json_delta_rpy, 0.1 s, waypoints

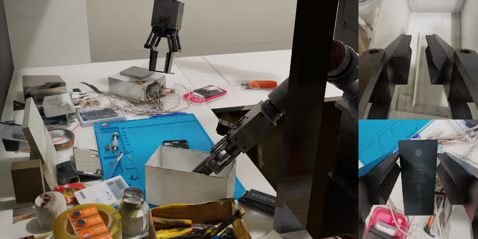R 457 -359 132, 22 26 -94, 78 -62 1, 38. L 491 157 68, 65 -20 -74, -42 -90 -12, 15. Camera 717 917 561, -22 -88 -42, -97 24 0

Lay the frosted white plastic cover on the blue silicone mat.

{"right": {"position": {"x": -0.2, "y": -0.1, "z": -0.2}, "rotation": {"roll": 0.1, "pitch": 0.0, "yaw": 0.2}, "grip": 0.39}, "left": {"position": {"x": 0.6, "y": 0.9, "z": 0.2}, "rotation": {"roll": 0.2, "pitch": -0.1, "yaw": -0.1}, "grip": 0.01}}
